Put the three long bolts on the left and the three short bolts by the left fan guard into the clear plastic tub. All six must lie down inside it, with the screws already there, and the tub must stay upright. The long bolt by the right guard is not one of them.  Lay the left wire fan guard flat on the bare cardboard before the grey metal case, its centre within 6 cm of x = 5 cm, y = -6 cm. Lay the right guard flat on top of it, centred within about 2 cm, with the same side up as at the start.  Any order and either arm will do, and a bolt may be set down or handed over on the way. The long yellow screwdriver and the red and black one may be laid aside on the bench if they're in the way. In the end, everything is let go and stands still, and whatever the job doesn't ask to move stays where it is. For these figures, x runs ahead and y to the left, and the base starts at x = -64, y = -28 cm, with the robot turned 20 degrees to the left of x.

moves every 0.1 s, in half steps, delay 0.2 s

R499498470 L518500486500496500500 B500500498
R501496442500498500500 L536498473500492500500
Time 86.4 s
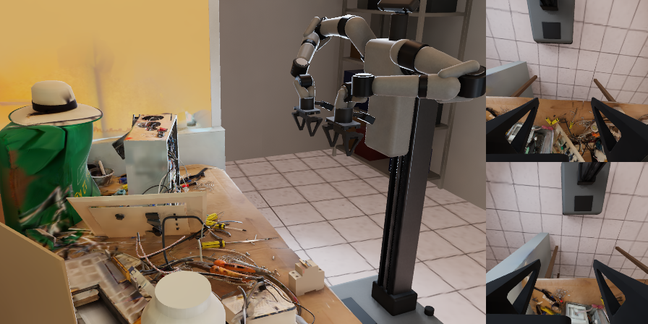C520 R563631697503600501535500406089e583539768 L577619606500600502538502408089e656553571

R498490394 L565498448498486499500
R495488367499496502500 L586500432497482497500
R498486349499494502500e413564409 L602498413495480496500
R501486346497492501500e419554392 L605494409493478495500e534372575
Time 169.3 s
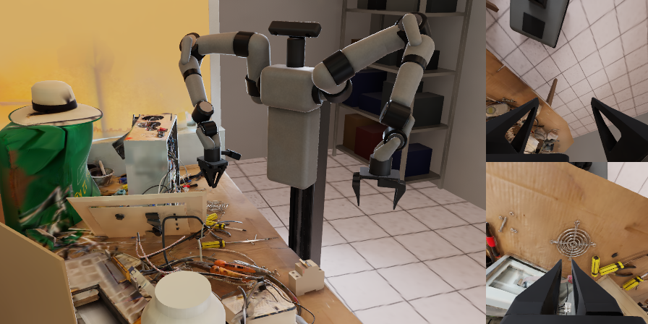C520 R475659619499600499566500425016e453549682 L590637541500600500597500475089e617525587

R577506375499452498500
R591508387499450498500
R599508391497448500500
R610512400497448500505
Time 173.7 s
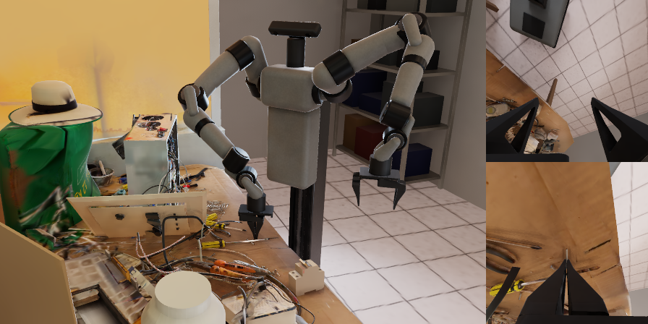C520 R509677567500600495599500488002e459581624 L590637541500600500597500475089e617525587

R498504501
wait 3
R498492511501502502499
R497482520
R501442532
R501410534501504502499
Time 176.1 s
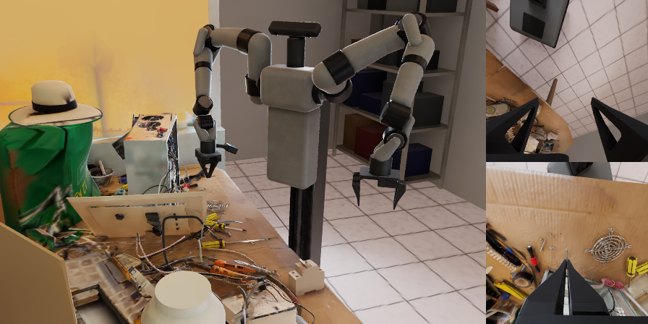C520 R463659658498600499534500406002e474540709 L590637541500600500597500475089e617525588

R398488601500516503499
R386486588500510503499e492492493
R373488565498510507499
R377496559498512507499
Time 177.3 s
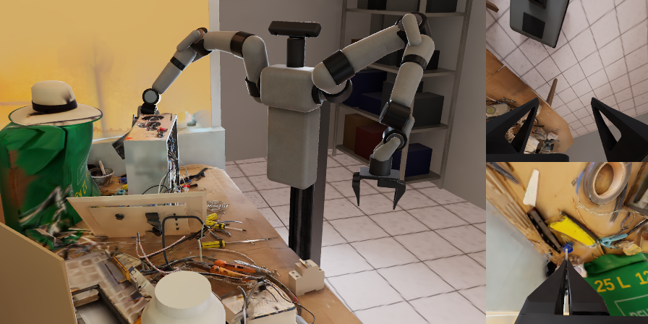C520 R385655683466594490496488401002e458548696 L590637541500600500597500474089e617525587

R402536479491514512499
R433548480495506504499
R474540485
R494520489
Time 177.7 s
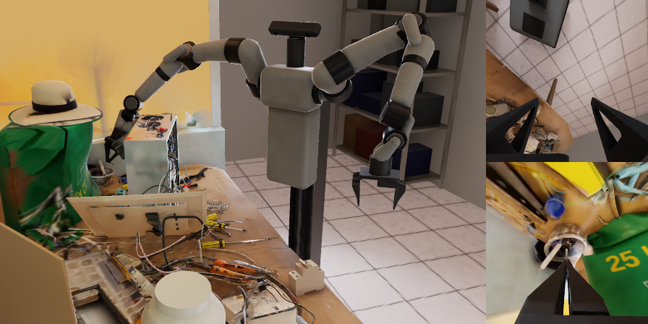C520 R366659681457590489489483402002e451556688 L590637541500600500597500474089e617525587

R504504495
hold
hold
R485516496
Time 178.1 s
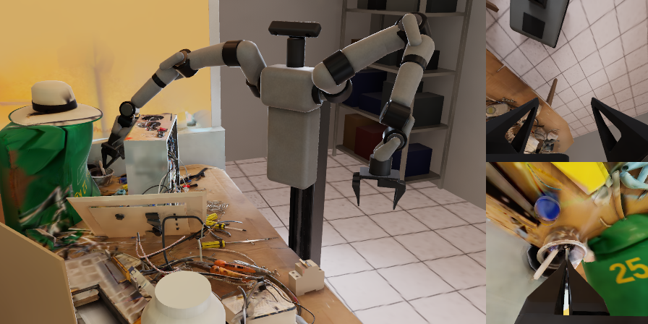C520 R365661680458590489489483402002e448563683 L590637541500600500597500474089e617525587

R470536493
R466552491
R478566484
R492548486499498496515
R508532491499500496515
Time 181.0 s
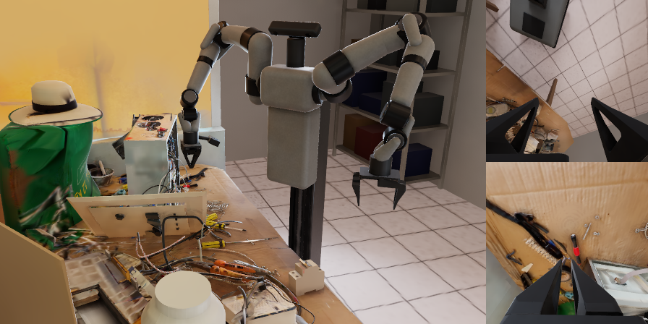C520 R456658665496600499530500405016e477539711 L590637541500600500597500475089e617525587

R573508371502458496500
R562506366502452496500
R552504359500446497500
R552504359502444496500
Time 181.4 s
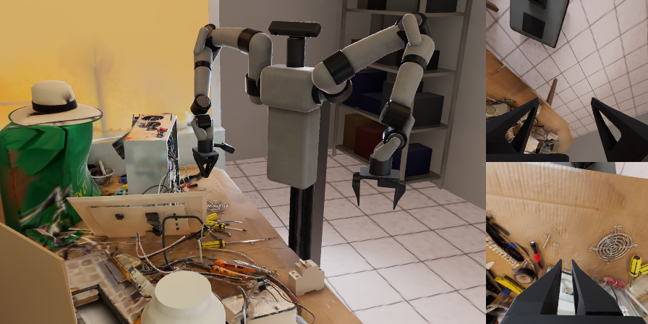C520 R468658639497600499556501417016e464543697 L590637541500600500597500475089e617525587

R554506362504444495500e424556375
R553508368504444495500e440560373
R564512375504444495500
R571512387502442496500
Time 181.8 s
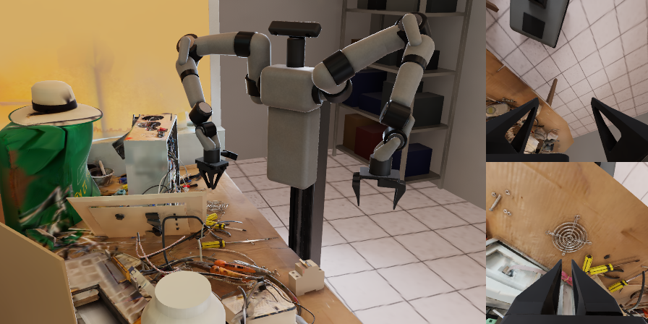C520 R475658614498600498580501441016e452550677 L590637541500600500597500475089e617525587

R571508385499442496500
R574510395499442498508
R577512400497442500508
R585512407497442500509
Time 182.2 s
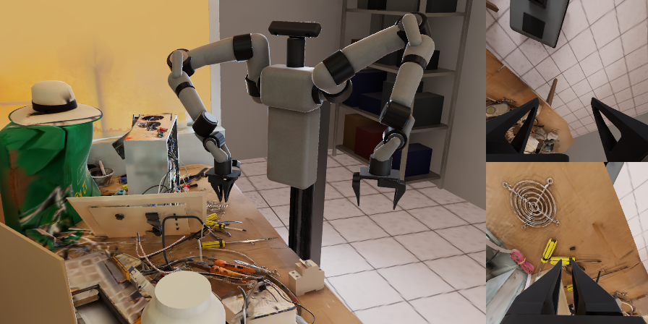C520 R486660592500600498597500476019e448560652 L590637541500600500597500475089e617525587

R583514408496442498505
R570534413496452498506
R555558419498464497500
R531570444500480497500
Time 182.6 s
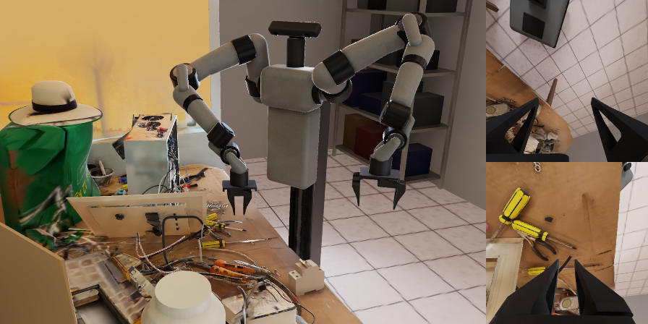C520 R499663573499600495599502514028e454569632 L590637541500600500597500475089e617525587

R518566464500492497500
R511538484
R506514495
R509500498
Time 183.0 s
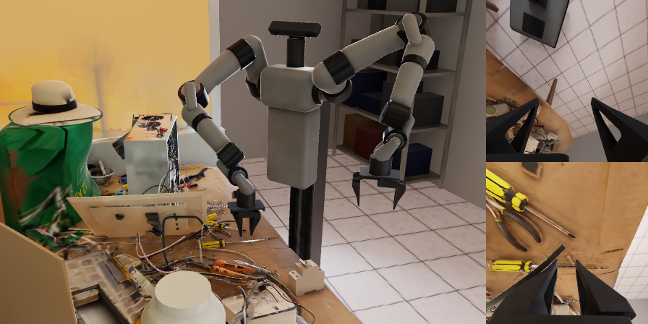C520 R501675565499600496598502522029e460579622 L590637541500600500597500475089e617525587

R506500498
R506500498
R504500499
hold
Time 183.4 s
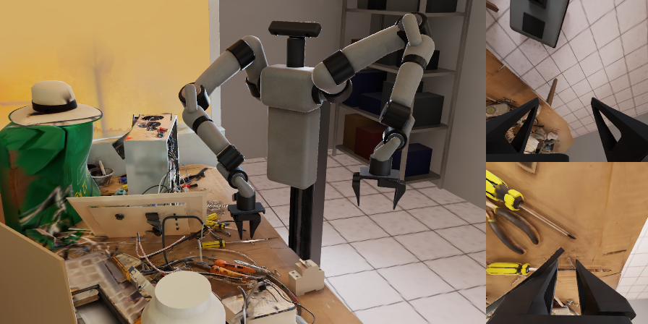C520 R501675565500600496598501522029e461580622 L590637541500600500597500475089e617525587

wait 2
R503504500500500497496
R503506500500498497500
R503510500
R506510501
R504510502500498500500
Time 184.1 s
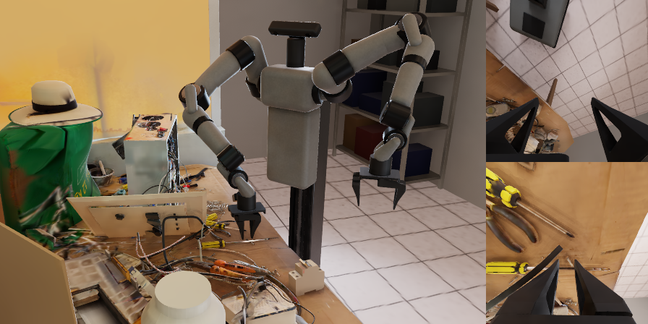C520 R502675564501600495597500523026e461580622 L590637541500600500597500475089e617525587

R501512502
R500512503
R500510503
R497510502
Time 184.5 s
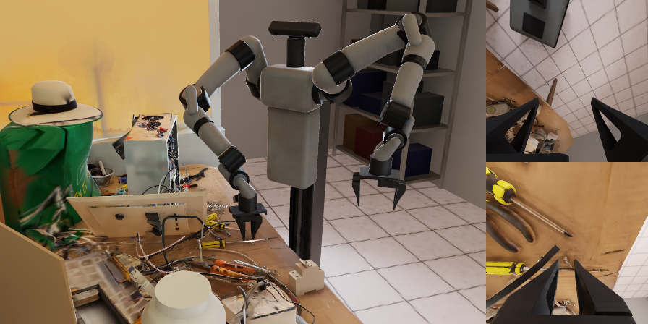C520 R503676564502600495597500524026e461581622 L590637541500600500597500475089e617525587

R498512501
R500512503
R500512503
R500512503
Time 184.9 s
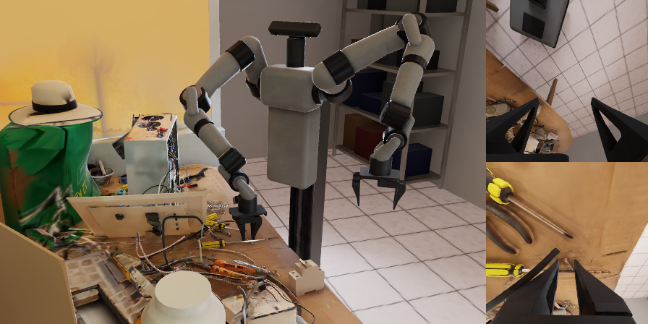C520 R503677564501600495597500524026e461582621 L590637541500600500597500475089e617525587

R498512504
R500500500
hold
hold
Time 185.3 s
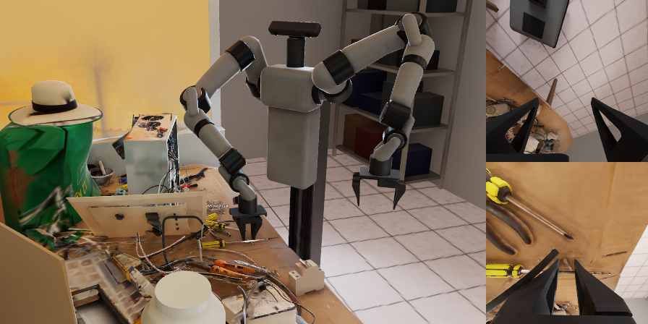C520 R503677564501600495597500525026e462582621 L590637541500600500597500475089e617525587

hold
R498504501500500500475
R498504501500500500475
R498504501500500500488
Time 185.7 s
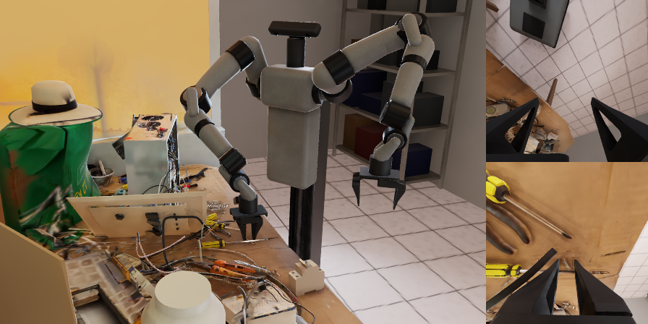C520 R504677564502600495597499525009e462582621 L590637541500600500597500475089e617525587

R498504501
hold
hold
R495500514
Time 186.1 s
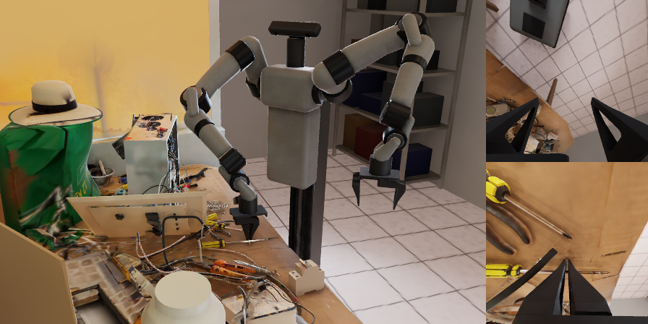C520 R503677564502600495597499524004e461582622 L590637541500600500597500475089e617525587

R491498524
R486498538
R484498539
R490472530
R495444516
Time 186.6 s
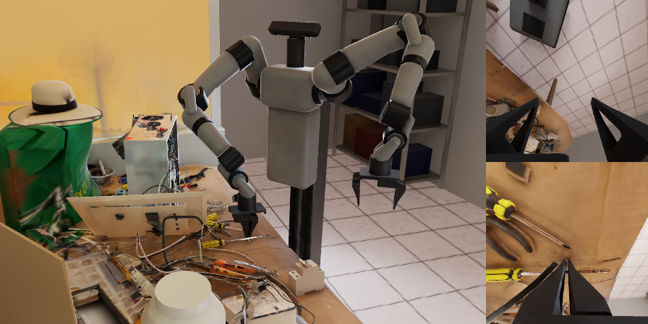C520 R502676571502600496597499525004e458578625 L590637541500600500597500475089e617525587

R492422519500514503497
R483416530500528503497
R453446558502544503497
R425480581504554502497
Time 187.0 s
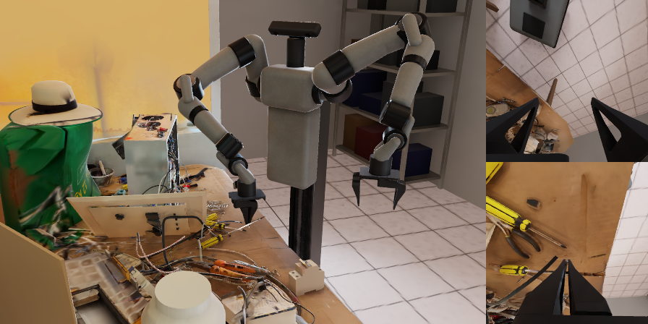C520 R503663575502600496599498516004e454571632 L590637541500600500597500475089e617525587

R414498599508558501497
R417496599506558501497
R427490599501558502497
R428494611502560503497
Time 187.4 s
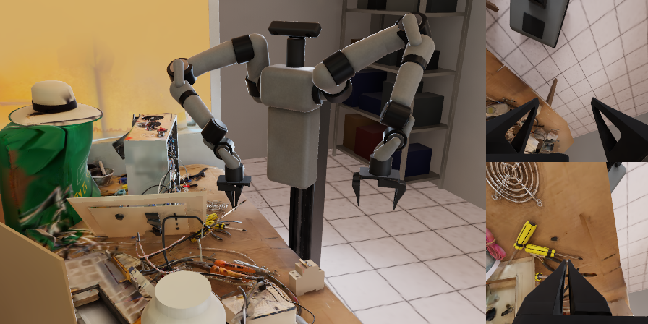C520 R488660594501600498597498474004e448560654 L590637541500600500597500475089e617525587

R435496623504560502497
R443496627501558502497
R448496631498558501497
R451496634498556501497
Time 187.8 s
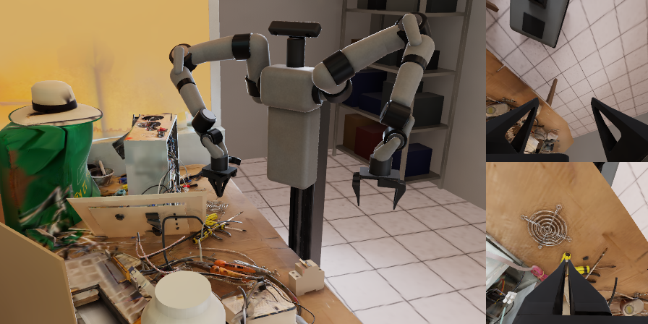C520 R478660615500600500582500442004e451552676 L590637541500600500597500475089e617525587

R452496636497556502497
R452496636498556504497
R445494633498554504497
R439494628498550504497
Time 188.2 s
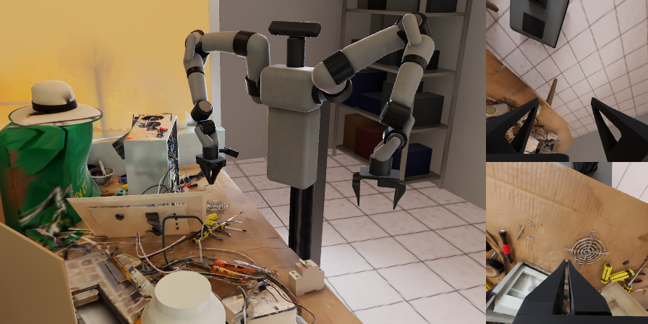C520 R470660643499600500554500416004e464543699 L590637541500600500597500475089e617525587

R419492625498540504497
R415492621498532501497
R399490603500520503497
R388486584498510504497
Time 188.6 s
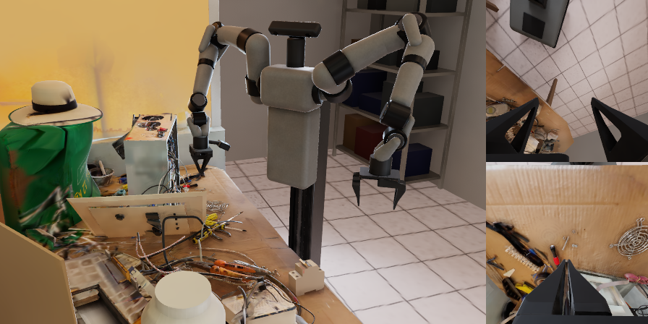C520 R454659671498600499527499404004e478538711 L590637541500600500597500475089e617525587

R377488562496508508497
R372494549496510508497
R366498525494514512497
R362500509489516516497
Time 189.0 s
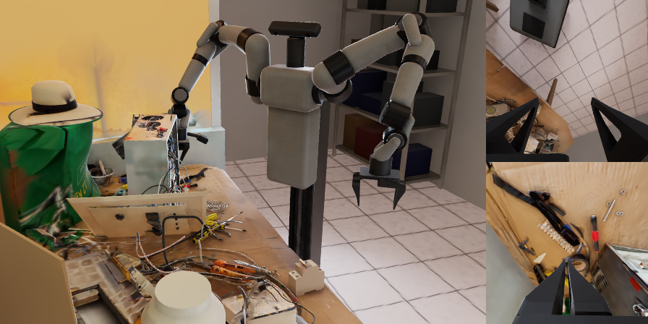C520 R431657683493600497520499402004e476538710 L590637541500600500597500475089e617525587

R361506491487520520497
R358506484487522522497
R362508476485522524497
R362510476486524525497
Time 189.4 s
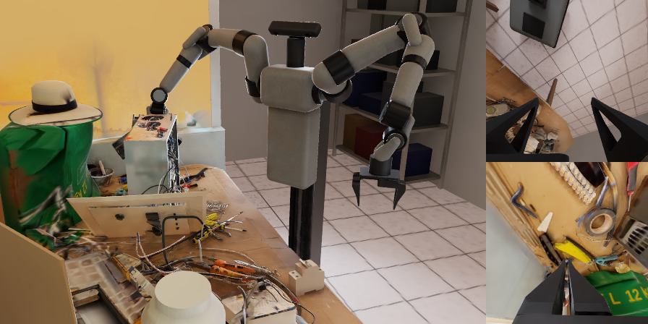C520 R398656684476597491504492400004e463544700 L590637541500600500597500475089e617525587

R368516477488522521497
R371520474489520518497
R402534476491512512497
R436550481495504504497
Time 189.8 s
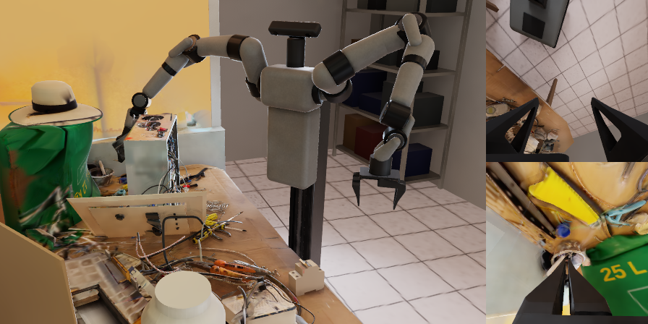C520 R373656682460591489491485402004e454552691 L590637541500600500597500475089e617525587

R476542488
R498524491
R505506494
R502502496
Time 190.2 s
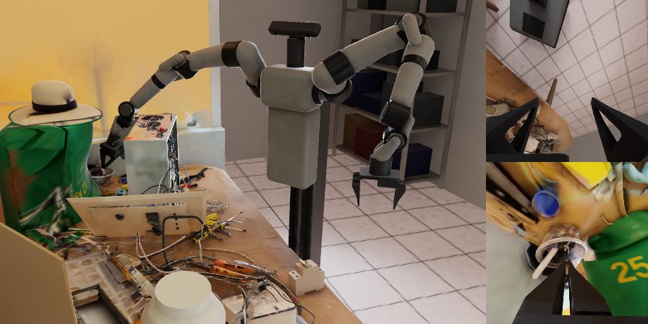C520 R364662679458590489489482402004e448562683 L590637541500600500597500475089e617525587

hold
R494512499
R486524501
R483534500
R489542496
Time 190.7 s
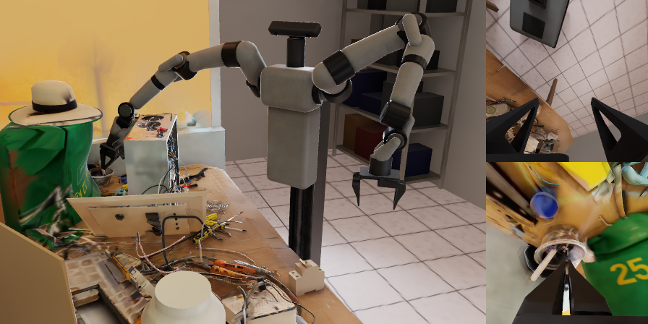C520 R362662680457589488489482402004e447565682 L590637541500600500597500475089e617525587

R495530494499500498514
R502516496500500500513
R503506498500500500511
hold
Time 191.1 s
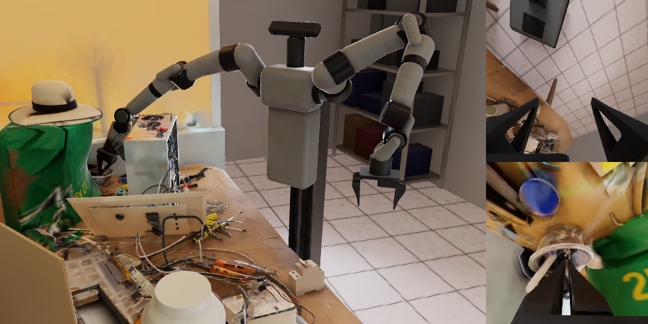C520 R361668680458590488490482402015e445571678 L590637541500600500597500475089e617525587

hold
hold
hold
R508474501
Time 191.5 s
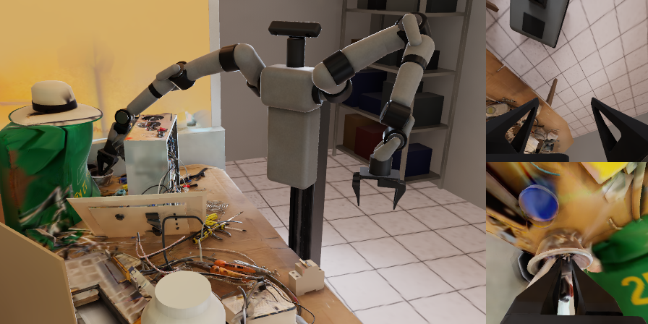C520 R361668679458590488490482402016e446570679 L590637541500600500597500475089e617525587

R517448500
R554434505502498499500
R590436513502494496500
R624462519506488485500
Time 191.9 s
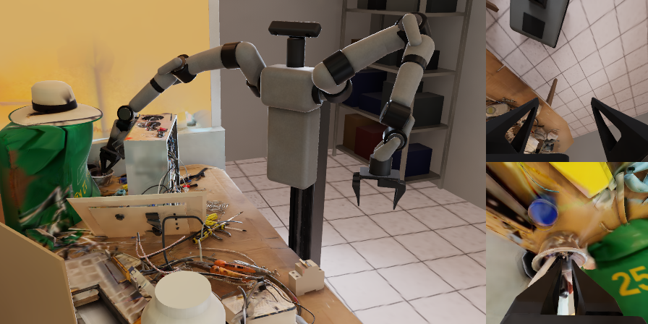C520 R370660679460591488492483402016e451559687 L590637541500600500597500475089e617525587

R627476520511482482500
R631486515512476479500
R635492514512474476500
R635492517513476478500
